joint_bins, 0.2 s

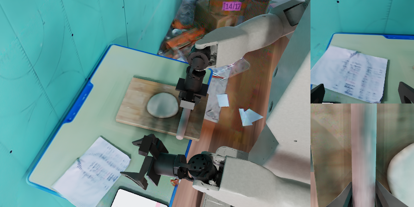R joints -9 -36 45 117 44 -48 81, 355 -45 37, 1 25 -97, 100 6 2, 27. L joints -30 3 2 -126 5 26 0, 448 242 130, 93 0 -36, 2 -100 3, 89. Camera 275 528 868, 19 -54 -82, -94 -34 0

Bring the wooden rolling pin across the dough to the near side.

129 128 128 128 130 128 127 138 128 128 128 128 128 128 128 253
